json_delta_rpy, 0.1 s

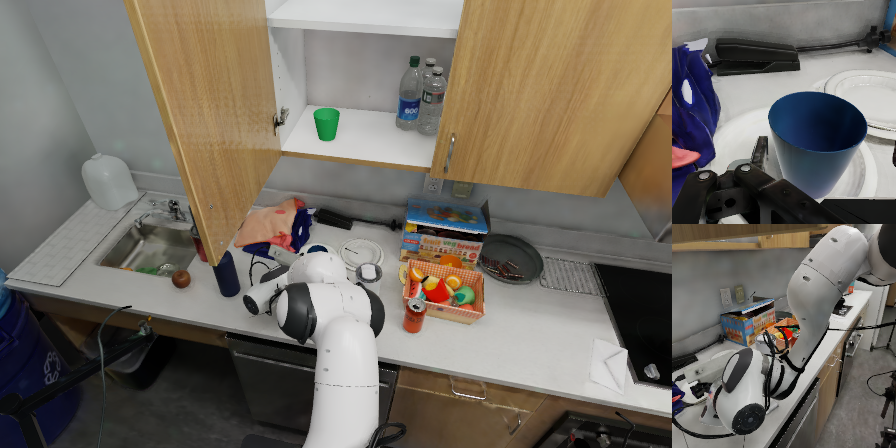R 773 268 81, 90 -30 -30, -31 -95 1, 88. Camera -143 -23 1122, 72 16 -67, 22 -98 0

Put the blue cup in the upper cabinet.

{"arm": {"position": {"x": 5.6, "y": -1.4, "z": -0.2}}}
